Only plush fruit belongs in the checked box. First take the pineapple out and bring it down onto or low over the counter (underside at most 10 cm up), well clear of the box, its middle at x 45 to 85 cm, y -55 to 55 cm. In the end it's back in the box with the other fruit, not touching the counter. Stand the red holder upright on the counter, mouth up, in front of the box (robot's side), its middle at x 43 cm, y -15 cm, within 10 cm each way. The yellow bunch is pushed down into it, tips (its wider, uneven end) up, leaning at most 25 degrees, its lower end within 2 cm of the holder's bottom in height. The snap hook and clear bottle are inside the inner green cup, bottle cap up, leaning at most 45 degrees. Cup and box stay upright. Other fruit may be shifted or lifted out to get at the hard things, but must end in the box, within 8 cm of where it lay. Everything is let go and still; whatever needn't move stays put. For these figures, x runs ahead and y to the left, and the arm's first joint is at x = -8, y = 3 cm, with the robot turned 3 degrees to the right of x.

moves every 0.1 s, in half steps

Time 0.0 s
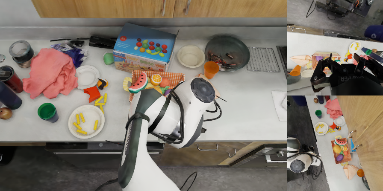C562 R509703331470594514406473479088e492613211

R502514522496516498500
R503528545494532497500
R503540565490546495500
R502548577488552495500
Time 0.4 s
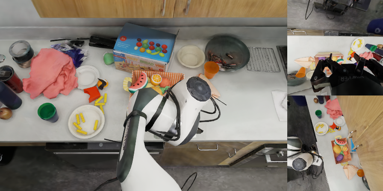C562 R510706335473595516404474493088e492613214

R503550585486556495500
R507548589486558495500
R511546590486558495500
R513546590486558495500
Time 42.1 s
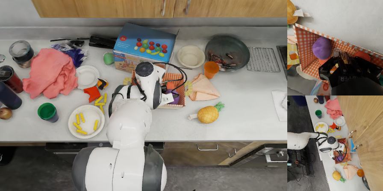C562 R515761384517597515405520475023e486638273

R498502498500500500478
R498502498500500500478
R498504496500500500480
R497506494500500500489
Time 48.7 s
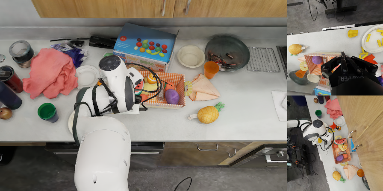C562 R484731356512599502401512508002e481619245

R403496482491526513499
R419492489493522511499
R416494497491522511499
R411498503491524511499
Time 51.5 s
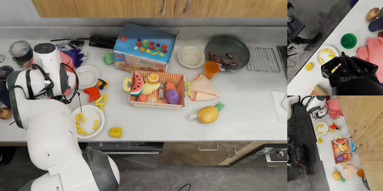C562 R402734360482597485433499574001e460635264

R437498504489516509499
R443496502491514509499
R452496501491512509499
R458496500491510509499
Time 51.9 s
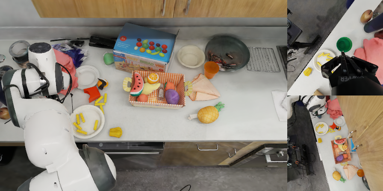C562 R396735361480597484438500578001e458637266

R464496500491508509499
R466496498493508507499
R466494498493506507499
R464494496493506507499
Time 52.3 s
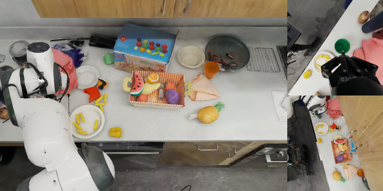C562 R393735361479596484440500580001e457638267

R468494497493506507499
R474496495493504507499
R482496496493504507499
R485494494493502507499
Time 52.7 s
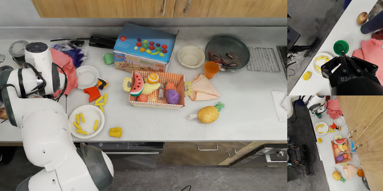C562 R391735361478596484441500581001e456639267

R486494495493502507499
R486494495493502505499
R490494497495502506499
R494496499
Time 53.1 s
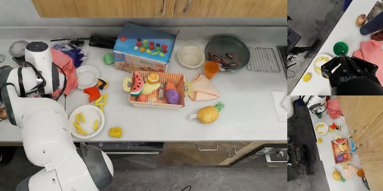C562 R390734361476595483442500581001e456639267

hold
hold
hold
hold
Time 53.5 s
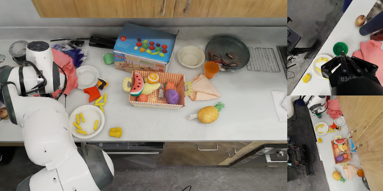C562 R390734361475595482442500582001e456640268

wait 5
R495518493
R487536489
R482552484
R480564484
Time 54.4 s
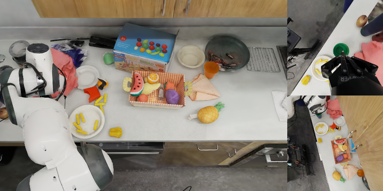C562 R388738359475595481442501581001e456641268

R482566484
R485560486
R487550489
R493532493
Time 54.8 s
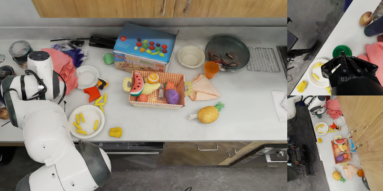C562 R386746358475595480442502581001e454643270

R493524493
R495520493
R495522493
R495524493
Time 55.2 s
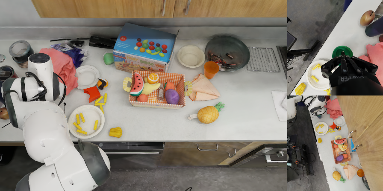C562 R385748357475595480442502582001e453644270

R495526493
R495526493
R495522493
R497516494
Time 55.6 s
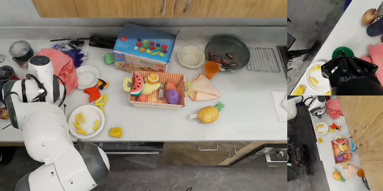C562 R384751357475595480442502582001e453645270

R498510496
R500506496
R500504496
R500504496
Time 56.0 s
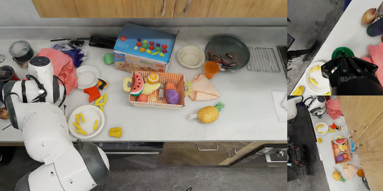C562 R384752357475595481443501582001e453645270

R500504496
R503500494
R506496497
R508494497
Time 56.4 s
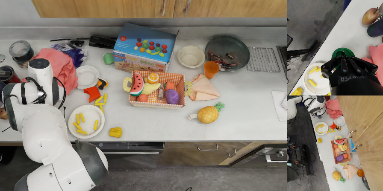C562 R383753356475595482442500582001e452645270

R506492499
R504494498
hold
hold
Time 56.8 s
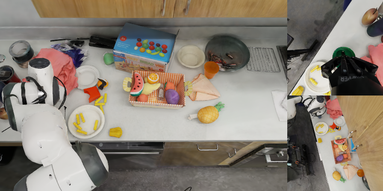C562 R384752356475595482442500582001e453644269

hold
hold
R498502502498498500514
R498502502498498500511
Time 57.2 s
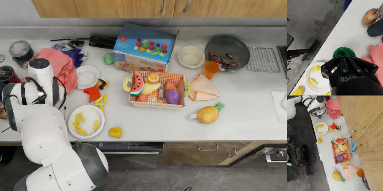C562 R384752356475595482442500581007e453643269

R498502502498500500509
hold
hold
hold
hold
